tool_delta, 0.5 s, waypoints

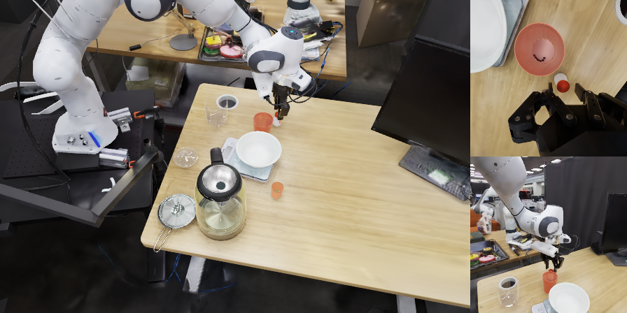R 171 913 911, -1 100 0, -17 0 99, 53. Camera 974, 0 79 61, 100 -1 0

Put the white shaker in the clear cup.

R499501501500500500499
